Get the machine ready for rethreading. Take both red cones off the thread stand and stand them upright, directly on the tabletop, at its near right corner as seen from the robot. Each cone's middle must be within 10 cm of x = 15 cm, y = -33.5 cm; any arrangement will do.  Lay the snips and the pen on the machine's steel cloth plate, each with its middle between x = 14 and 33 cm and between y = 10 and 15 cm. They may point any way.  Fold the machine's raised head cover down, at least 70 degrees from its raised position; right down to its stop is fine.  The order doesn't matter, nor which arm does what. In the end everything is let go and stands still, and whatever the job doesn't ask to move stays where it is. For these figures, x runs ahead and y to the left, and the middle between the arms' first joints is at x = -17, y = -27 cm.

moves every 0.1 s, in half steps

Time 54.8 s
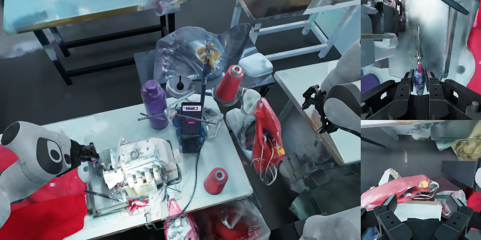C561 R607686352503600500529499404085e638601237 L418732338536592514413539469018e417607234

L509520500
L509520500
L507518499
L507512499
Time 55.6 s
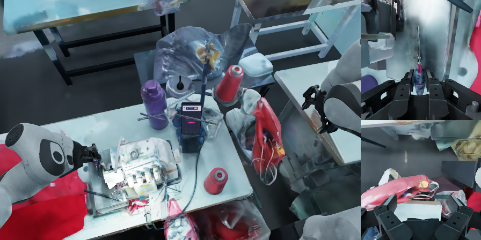C561 R607686352503600500529499404085e638601237 L419734338537592513413539469018e415608235

L503502499
hold
hold
hold
L500502500500500500540
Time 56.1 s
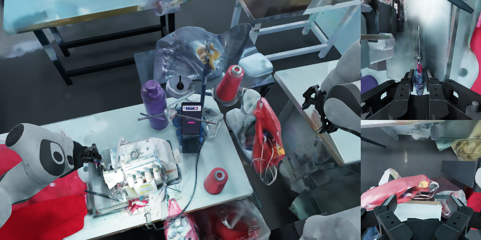C561 R607686352503600500529499404085e638601237 L419735338537592513414540469018e415608235

L500502500500500500540
L500500500500500500540
L500500500500498500539
L500500500500498500531
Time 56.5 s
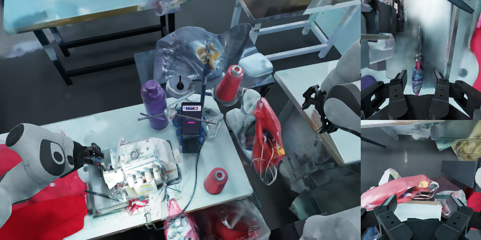C561 R607686352503600500529499404085e638601237 L419735338537592513414539468047e415608235

L500500500500500500523
L500500500500500500514
L500500500500500500506
hold
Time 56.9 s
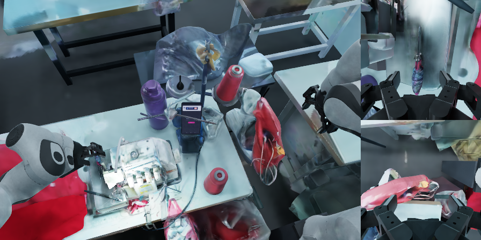C561 R607686352503600500529499404085e638601237 L419735338537592513414539468066e415608235

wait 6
L493472496
L485444494
L476418490
L474412489
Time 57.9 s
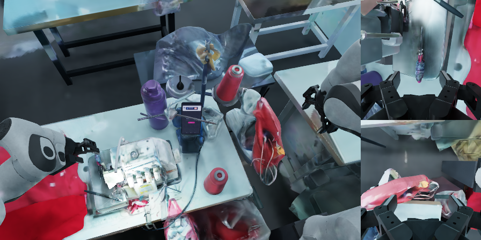C561 R607686352503600500529499404085e638601237 L416723337537592514414539468066e420605230

L476410490500502500517
L473410488500502500517
L474420489498500499517e505498457
L480430491498500499509e497502462
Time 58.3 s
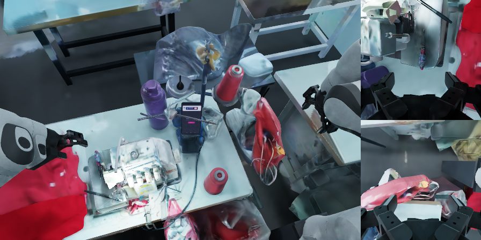C561 R607686352503600500529499404085e638601237 L410706335537592513414539469084e424602222

L489462494
L497490496
L504506497
hold
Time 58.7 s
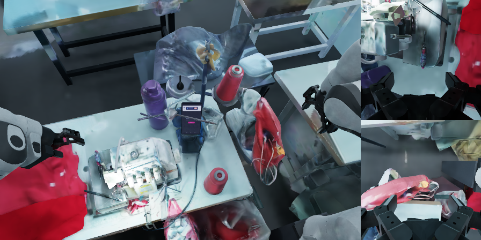C561 R607686352503600500529499404085e638601237 L410703335537592513414540469085e423603220

hold
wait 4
R479488518502506501500
R459476535502512501500
R460478533499510502500
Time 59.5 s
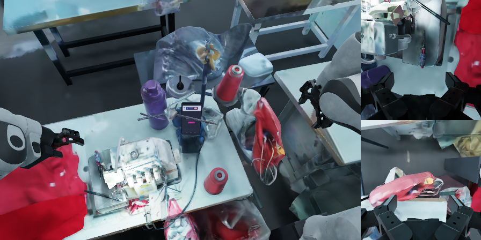C561 R602683356502600501524501403085e636600241 L409703335537592513414539469085e423603220

R462480529499510502500
R460474533501514503500
R449466541502514501500
R449470541501514503500
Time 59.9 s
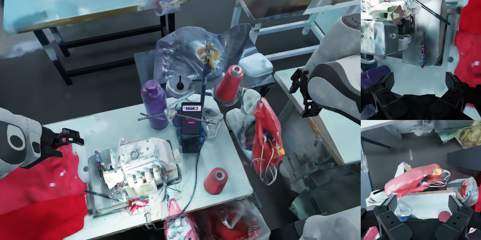C561 R594678362501600502516502401085e634597249 L409703335537592513414539469085e423603220

R453470541501516503500
R453468536501514503500
R450470539501516503500
R452470540503518504500
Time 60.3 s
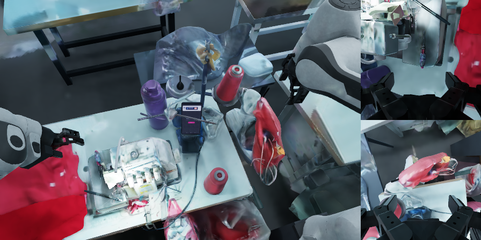C561 R583671371498600504503504400085e630595259 L409703335537592513414539469085e423603220

R454470539503516504500
R452470540501518503500
R451472542501520503500
R452472540501518503500
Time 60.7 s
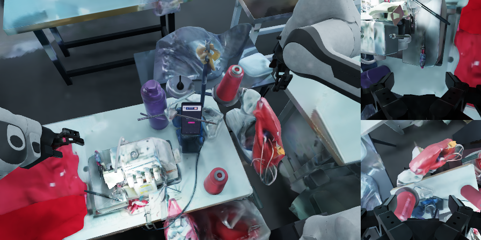C561 R573665380496600506489505401085e626594268 L409703335537592513414539469085e423603220

R450478539500520504500
R449484541500522504500
R447490544500522504500
R448502543498522504500
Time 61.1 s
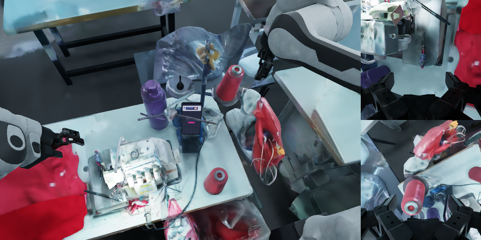C561 R562662388493600506473504404085e623594278 L409703335537592513414539469085e423603220

R452510540498520504500
R459516535498516504500
R470510527499512502500
R481512515499508502500
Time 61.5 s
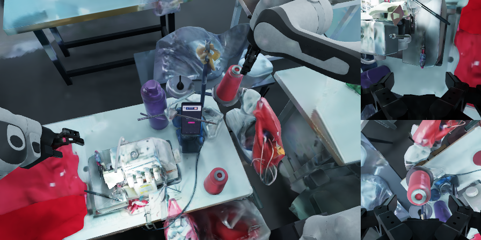C561 R554665395492599506462502407085e620596287 L409703335537592513414539469085e423603220

R485518510499506502500
R489522508
R492518507500504500500
R491512504
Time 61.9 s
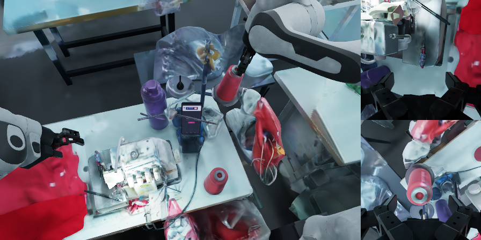C561 R552669396491599505460501409085e619596289 L409703335537592513414539469085e423603220

R493510505
R492512507500502500500
R494512508
R494510506500502500500
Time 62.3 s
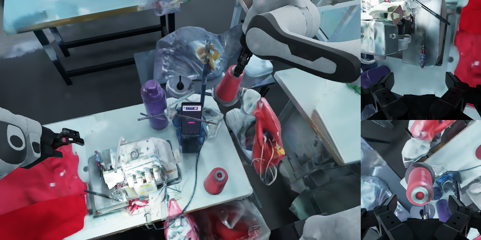C561 R551671397491599505459501409085e618597291 L409703335537592513414539469085e423603220

R496504503
hold
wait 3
R497520505
R496538512
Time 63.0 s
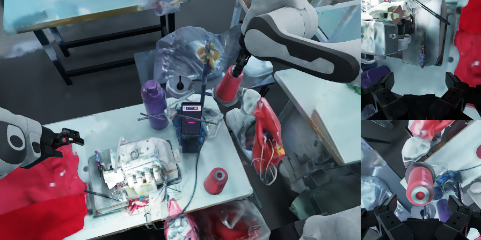C561 R550674398491599505458501409085e618597292 L409703335537592513414539469085e423603220

R493554512
R495546509
R496534503
R497526501
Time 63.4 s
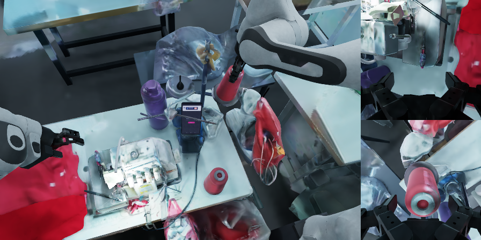C561 R549683399491599505458501409085e617598295 L409703335537592513414539469085e423603220

R496524503
R498520504
R499516502
R500514500
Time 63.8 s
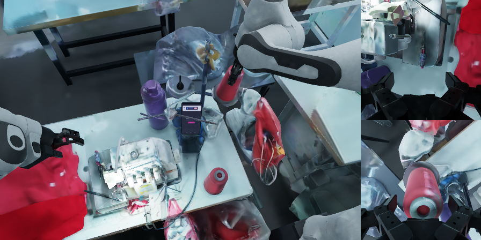C561 R549686399491599505458501409085e616599296 L409703335537592513414539469085e423603220

R500514500
R499516502
R499512502
R499506502500502500460
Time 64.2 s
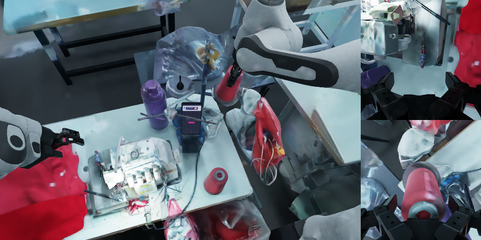C561 R549689400491599505458501409084e616599297 L409703335537592513414539469085e423603220

R500500500500502500460
R500500500500500500460
R500500500500500500460
R500500500500500500460
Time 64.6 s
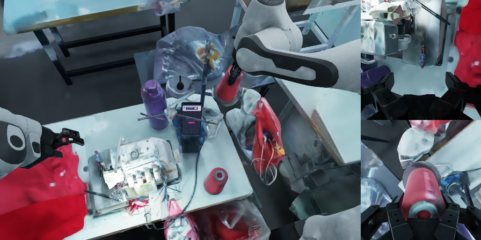C561 R548689400491599505457501409059e616599297 L409703335537592513414539469085e423603220

R501502498500500500460
R501502498500500500460
R501502498500500500460
R501500498
R501500498
hold
R500500500
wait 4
R500468500
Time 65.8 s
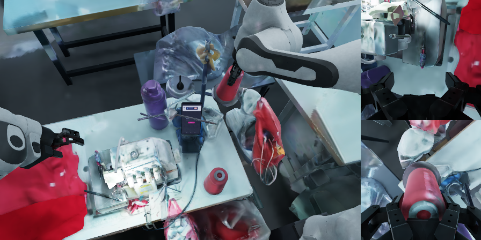C561 R549689400491599505457501410059e616599296 L409703335537592513414539469085e423603220

R500434500
R500396500
R498386499
R503408477
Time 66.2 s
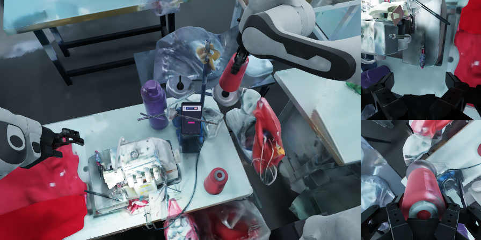C561 R549670399491600505457501410059e618597292 L409703335537592513414539469085e423603220

R508424455
R512460431
R511486429
R510508435
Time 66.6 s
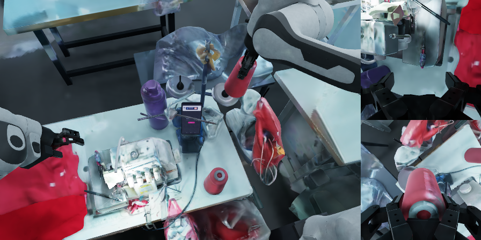C561 R551663385492600504458500409059e621595280 L409703335537592513414539469085e423603220

R509514441
R507516440
R505524439
R500534448
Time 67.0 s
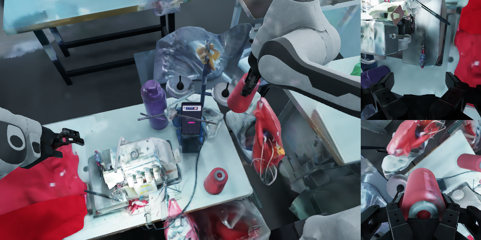C561 R553669372492600504458500409059e624594269 L409703335537592513414539469085e423603220

R498542453
R496544457
R496548461
R495548463
